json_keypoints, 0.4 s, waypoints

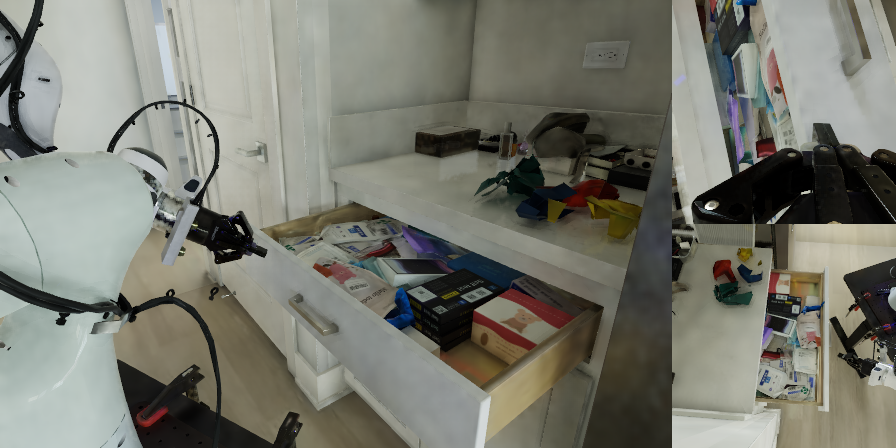R 488 161 -66, 46 -73 -50, -27 42 -86, 0. Camera -122 -368 316, 81 45 -38, 48 -88 -3
{"arm": {"points": [432.9, 248.6, -5.2, 490.9, 156.6, -56.9, 485.5, 165.1, -74.2]}}

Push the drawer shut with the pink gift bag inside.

{"arm": {"points": [441.0, 231.0, -56.0, 500.9, 139.8, -107.0, 495.4, 148.2, -124.3]}}
